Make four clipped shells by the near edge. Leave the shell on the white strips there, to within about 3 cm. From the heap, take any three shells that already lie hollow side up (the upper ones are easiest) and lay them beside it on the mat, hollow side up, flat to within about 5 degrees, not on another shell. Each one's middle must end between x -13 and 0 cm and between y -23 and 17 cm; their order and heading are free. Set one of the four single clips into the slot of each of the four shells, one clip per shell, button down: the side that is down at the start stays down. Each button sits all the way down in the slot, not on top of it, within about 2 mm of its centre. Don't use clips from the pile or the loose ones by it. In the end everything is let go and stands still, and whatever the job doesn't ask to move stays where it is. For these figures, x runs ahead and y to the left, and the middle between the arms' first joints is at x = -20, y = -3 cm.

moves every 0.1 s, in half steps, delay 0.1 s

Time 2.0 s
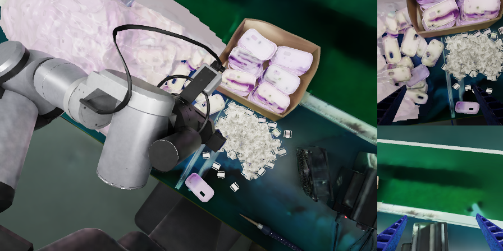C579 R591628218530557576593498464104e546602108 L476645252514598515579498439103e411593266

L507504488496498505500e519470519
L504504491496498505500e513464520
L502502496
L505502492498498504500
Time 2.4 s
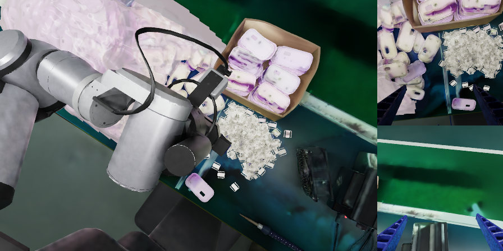C579 R591628218530557576593498464104e546602108 L477646250511599513580499440103e414589268

L504502491e518474513
L503502493498500504500e511464517
hold
hold
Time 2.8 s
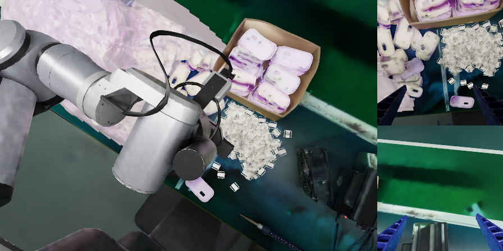C579 R591628218530557576593498464104e546602108 L478646248508599511580500441103e416586270

hold
hold
L504506473494486502460
L511512443487474501460
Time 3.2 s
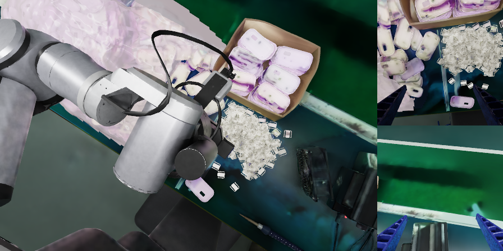C579 R591628218530557576593498464104e546602108 L478647247508599510584499445089e418586269

L514522432487476501460
L508530435490480504462e533502496
L508532435490482504474e535494499
L507518462494492502490
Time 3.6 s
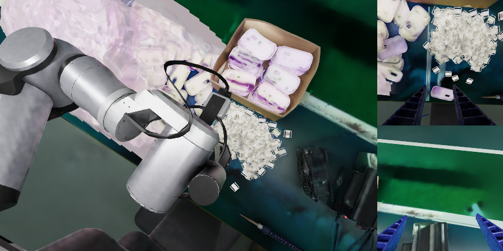C579 R591628218530557576593498464104e546602108 L481651234505600503591496459037e423589268

L508528464494490502500
L510540453492482503500e525510491
L506548442489482505500e527510490
L504530469495490503500
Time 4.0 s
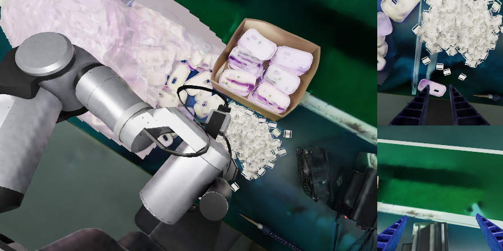C579 R591628218530557576593498464104e546602108 L483658225504600498595495470032e428591266

L504536473495490503500
L505554466493484504500
L500564460490482506500e508530479
L500540474493488504500e505514490
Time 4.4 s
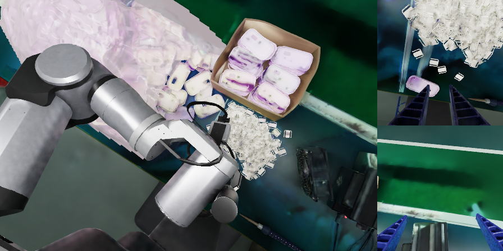C579 R591628218530557576593498464104e546602108 L484669217502600492598497482032e430596262

L500536488497490502500
L501542487495488503500
L496542486494488506500
L499534491495490503500
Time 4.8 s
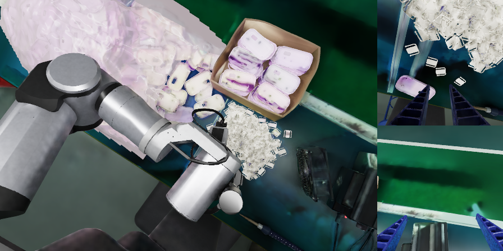C579 R591628218530557576593498464104e546602108 L484675215500599490599498489032e430599260

L499528491497494502500
L497522492498496501500
L500518493498496501500
L500514496498496501500
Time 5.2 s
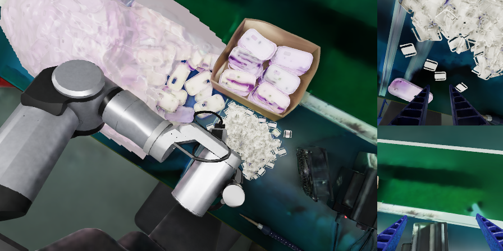C579 R591628218530557576593498464104e546602108 L484680214500599488600499493032e430602258

L500512496
L498512497
L500512496
L500512496
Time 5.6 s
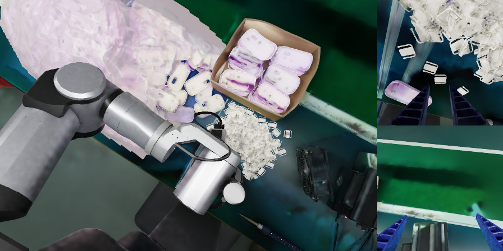C579 R591628218530557576593498464104e546602108 L484683213500599487600499495032e429603257

L498510497
L498506497
hold
hold
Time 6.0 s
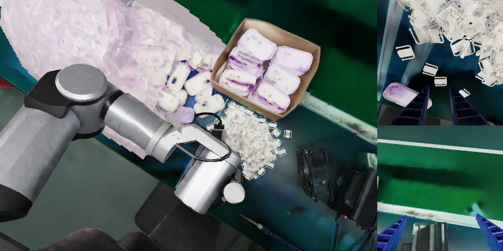C579 R591628218530557576593498464104e546602108 L484684213500599487600500495032e429603257

hold
L501506497
L502510496
L502508496
L502508499
L500510500
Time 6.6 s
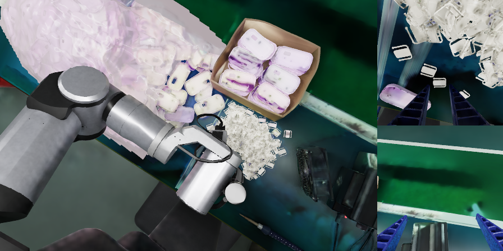C579 R591628218530557576593498464104e546602108 L485686212500599487600500495032e430604256

L499506498500500500481
L499502498498500501481
L500500500498500501490
L500500500500500500494
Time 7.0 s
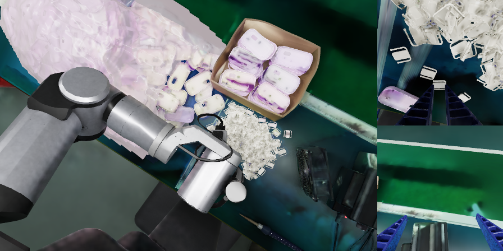C579 R591628218530557576593498464104e546602108 L484687212500599487600500495019e430604256

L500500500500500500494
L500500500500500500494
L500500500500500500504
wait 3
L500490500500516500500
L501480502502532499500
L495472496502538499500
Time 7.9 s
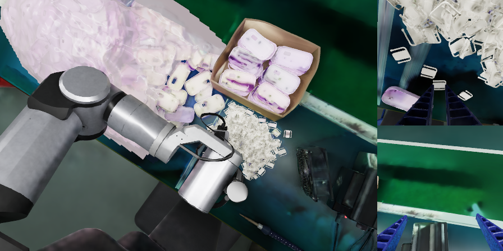C579 R591628218530557576593498464104e546602108 L484686212498599487599500487019e431603256

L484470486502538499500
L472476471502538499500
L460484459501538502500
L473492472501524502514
